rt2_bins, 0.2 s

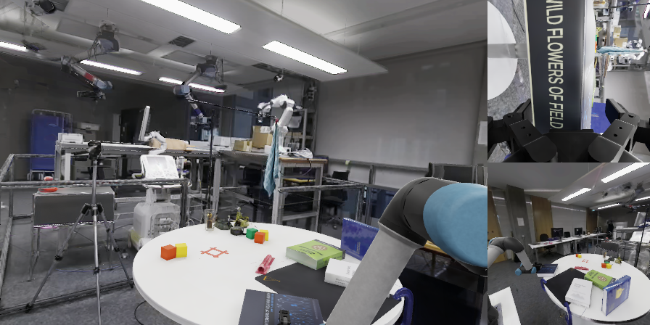R 532 322 28, 65 -72 -22, 14 -17 98, 84. Camera 74 917 530, 74 -67 -6, -66 -75 7

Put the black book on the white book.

0 128 128 128 128 129 128 122
